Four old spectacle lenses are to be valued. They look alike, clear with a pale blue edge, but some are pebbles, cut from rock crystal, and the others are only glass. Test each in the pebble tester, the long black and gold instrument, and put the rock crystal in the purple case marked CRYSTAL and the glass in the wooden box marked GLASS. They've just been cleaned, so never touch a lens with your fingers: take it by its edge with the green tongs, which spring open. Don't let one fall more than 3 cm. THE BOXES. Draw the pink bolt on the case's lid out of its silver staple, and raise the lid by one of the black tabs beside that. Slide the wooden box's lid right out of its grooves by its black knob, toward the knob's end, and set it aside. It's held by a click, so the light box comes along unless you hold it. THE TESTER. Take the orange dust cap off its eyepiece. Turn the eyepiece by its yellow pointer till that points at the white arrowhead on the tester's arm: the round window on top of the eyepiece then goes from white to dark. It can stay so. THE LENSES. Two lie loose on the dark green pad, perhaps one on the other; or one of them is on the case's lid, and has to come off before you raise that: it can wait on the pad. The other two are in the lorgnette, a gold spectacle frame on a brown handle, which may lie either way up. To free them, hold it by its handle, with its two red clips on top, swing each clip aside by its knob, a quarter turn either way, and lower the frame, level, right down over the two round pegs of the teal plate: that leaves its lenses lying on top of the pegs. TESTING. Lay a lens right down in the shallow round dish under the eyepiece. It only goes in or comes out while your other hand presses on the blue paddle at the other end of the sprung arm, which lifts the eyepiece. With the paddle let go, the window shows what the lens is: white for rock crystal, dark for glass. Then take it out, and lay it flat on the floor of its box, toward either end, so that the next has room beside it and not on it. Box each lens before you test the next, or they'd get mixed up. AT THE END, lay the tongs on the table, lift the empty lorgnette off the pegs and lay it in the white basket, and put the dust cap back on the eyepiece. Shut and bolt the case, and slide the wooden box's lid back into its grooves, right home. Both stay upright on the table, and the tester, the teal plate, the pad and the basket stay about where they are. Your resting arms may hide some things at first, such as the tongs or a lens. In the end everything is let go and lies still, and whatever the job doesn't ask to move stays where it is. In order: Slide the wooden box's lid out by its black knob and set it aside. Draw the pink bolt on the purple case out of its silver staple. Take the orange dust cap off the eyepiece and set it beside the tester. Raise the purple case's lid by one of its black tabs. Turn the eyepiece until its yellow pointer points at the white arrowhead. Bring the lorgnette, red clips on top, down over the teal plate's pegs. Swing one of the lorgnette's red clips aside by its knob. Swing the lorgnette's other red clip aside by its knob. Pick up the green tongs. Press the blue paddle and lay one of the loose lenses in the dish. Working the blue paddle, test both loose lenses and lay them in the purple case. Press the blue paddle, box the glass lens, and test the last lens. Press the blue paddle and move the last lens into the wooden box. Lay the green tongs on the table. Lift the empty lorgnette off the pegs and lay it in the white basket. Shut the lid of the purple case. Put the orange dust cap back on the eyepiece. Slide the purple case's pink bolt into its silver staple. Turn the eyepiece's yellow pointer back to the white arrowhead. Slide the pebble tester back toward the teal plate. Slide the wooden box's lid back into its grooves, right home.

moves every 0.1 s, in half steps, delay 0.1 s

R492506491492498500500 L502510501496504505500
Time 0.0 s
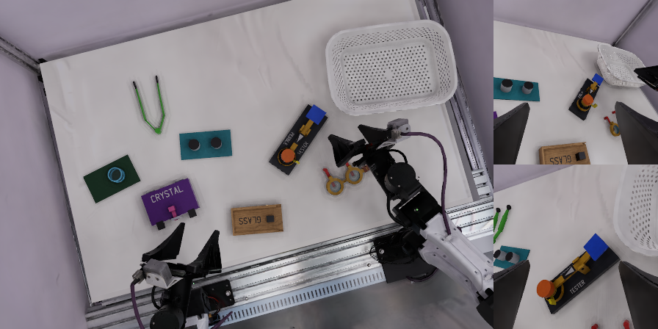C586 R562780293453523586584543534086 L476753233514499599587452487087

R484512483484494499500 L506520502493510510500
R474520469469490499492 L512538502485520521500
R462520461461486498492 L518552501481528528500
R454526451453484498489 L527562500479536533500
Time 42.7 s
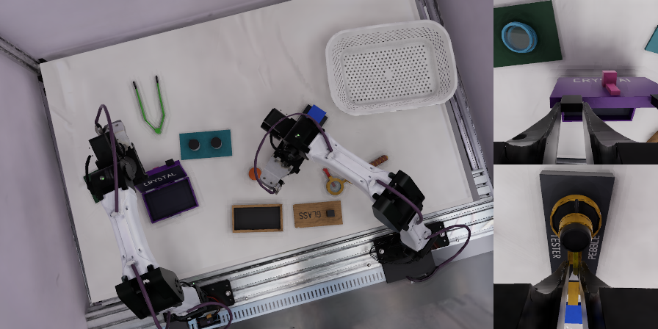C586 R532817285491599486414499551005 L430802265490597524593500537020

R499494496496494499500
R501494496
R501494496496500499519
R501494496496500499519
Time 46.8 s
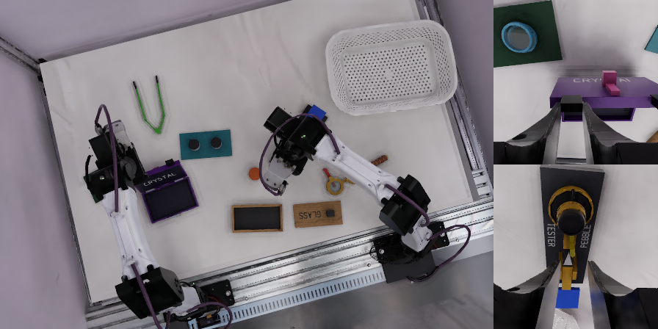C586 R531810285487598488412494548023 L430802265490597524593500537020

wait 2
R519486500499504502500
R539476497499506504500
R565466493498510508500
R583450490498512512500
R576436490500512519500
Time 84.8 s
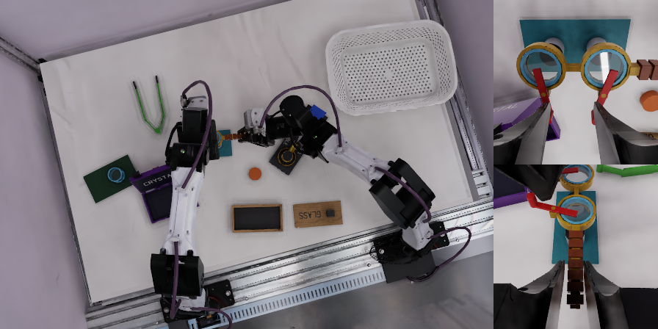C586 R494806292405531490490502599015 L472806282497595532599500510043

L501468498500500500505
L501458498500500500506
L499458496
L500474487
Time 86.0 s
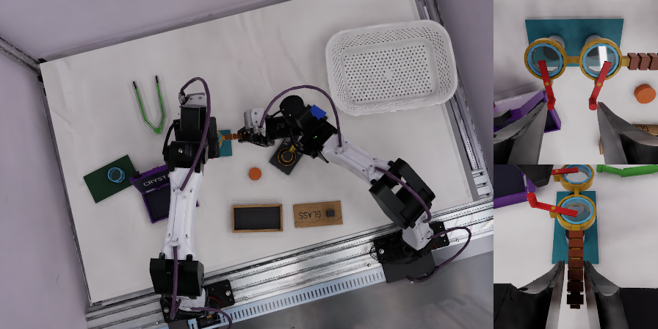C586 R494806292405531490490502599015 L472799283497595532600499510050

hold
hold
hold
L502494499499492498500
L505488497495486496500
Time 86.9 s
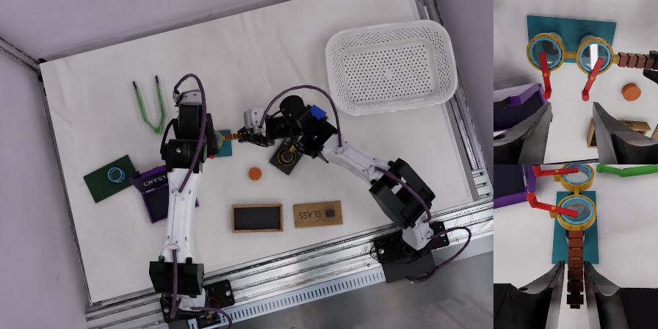C586 R494806292405531490490502599015 L473793283498595531597495524038

L523528472471452491488
L521532473473454492493
L515528477478464495495
L510530482482470499500
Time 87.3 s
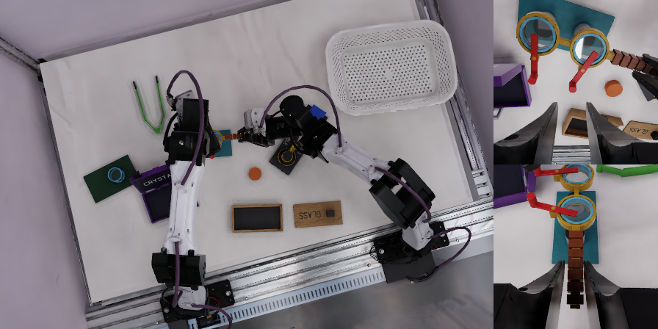C586 R494806292405531490490502599015 L476794281498598522591493541027

L507530485484472499500
L507528490487476500500
L505530491487480500500
L505528491489482503500
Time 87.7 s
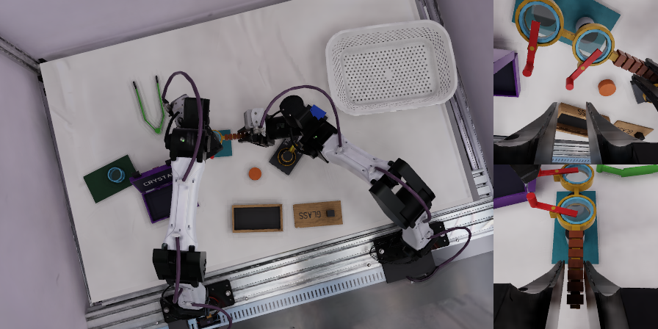C586 R494806292405531490490502599015 L477796280497599517584493554027

L503528490489488503500
L503526490491492503500
L500524492491496503500
L499524491490498505500
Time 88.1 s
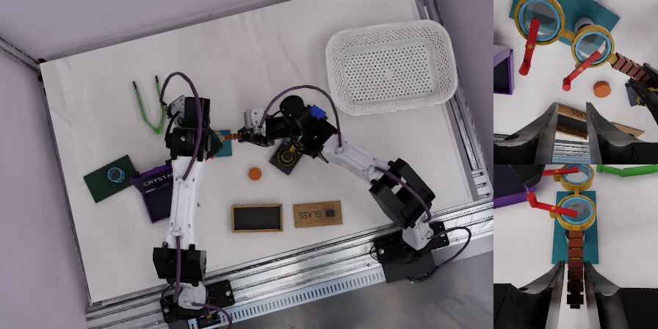C586 R494806292405531490490502599015 L478797280497599516581493558027

L499524489490498505500
L499522491490498505500
L499520491493500504500
L498514493494500505500
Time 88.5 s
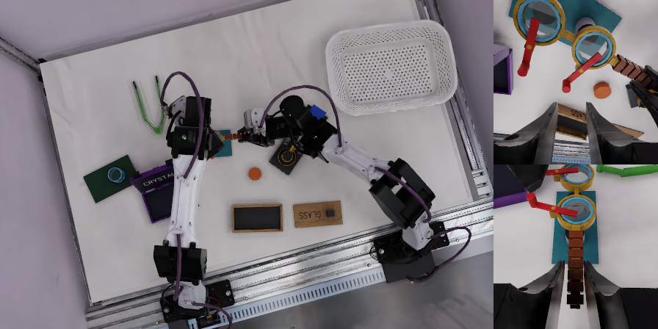C586 R494806292405531490490502599015 L478799280496599514581495558027

L497508495
L497506495
L499506496
L499506496
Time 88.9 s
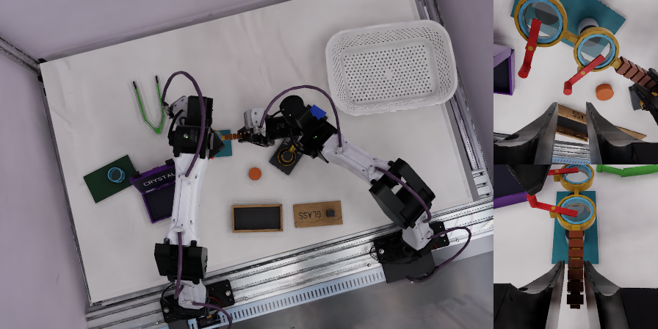C586 R494806292405531490490502599015 L478799280495599513581496558027

L499504496
L501504496
hold
hold
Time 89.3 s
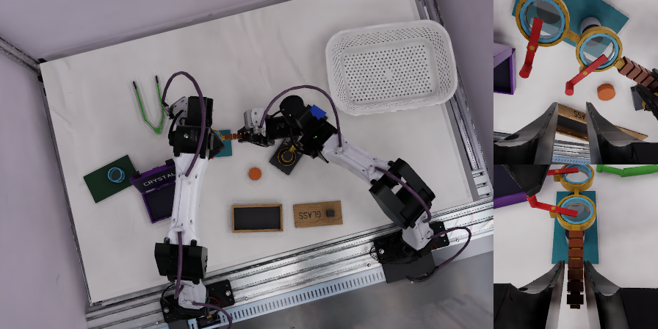C586 R494806292405531490490502599015 L478799279495599512581497559027

hold
hold
L500514500
L499530498
L499540498504500501500
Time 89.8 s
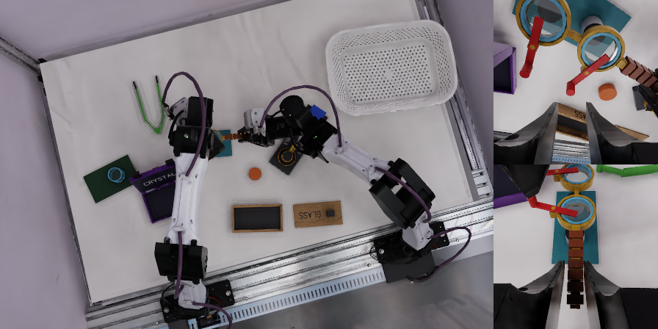C586 R494806292405531490490502599015 L478801278495599510581498558027

L498534506508500500500
L499510516515500500500
L499488523517500499500
L499478525517500499500
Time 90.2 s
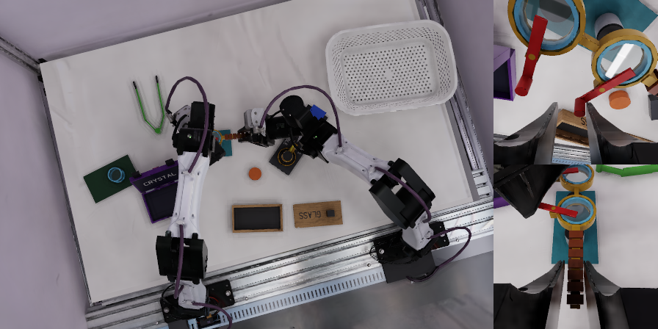C586 R494806292405531490491502600015 L478809275494600506581501558027

L498476520515500500500
L499474516515500500500
L497474516513500500500
L498476514513500500479
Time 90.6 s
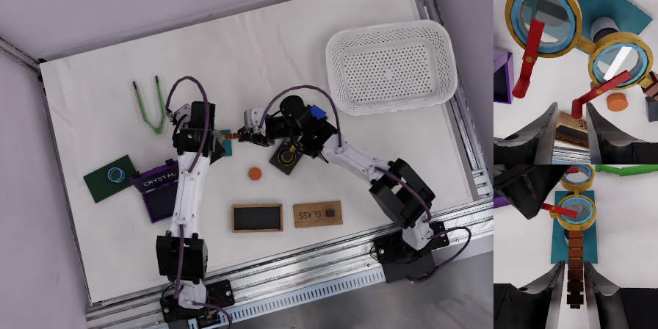C586 R494806292405531491491502600015 L478809276494600508581500558027

L497478510511500499479
L498484506506500500487
R501502496 L498494501
R504506495 L499498502
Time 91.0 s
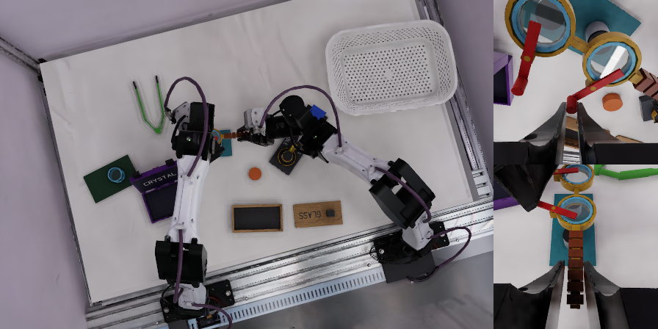C586 R494805292405530491491501600015 L478807278494599512581498558009

R504506495
R504506495 L497498503501510498500
R504506495 L494498505502518499500
R504506495 L494498506502534499500
R503506497 L496498507505546497500
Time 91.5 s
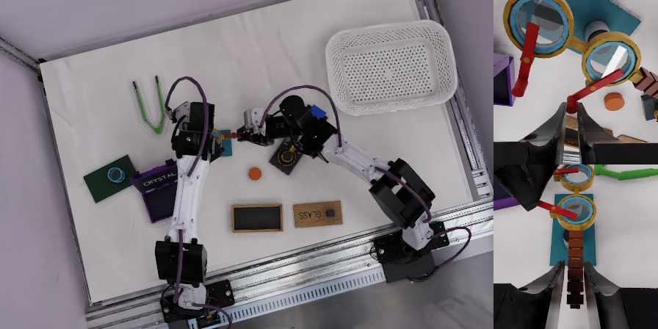C586 R494805292405530491491501600015 L477807278494599513583498555009

R503506497 L495498509505554497500
R503506497 L496498511506558495500
R503506497 L498498514507560496500
R502506499 L499498516507562496500
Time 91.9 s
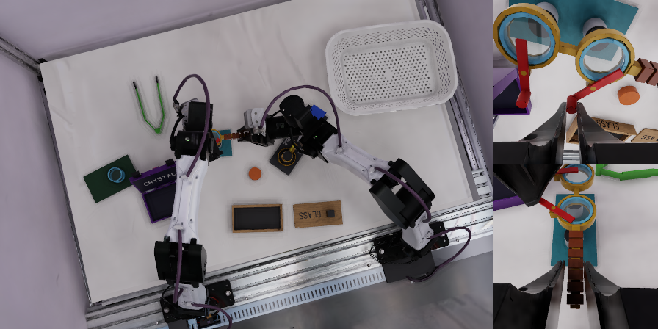C586 R494805292405530490490501599015 L476807278497599514594498535009

R502506499 L499498516507562496500
R502506501 L500498519508564494500
R502506501 L502498521508564494500
R503506503 L502498521506564494500
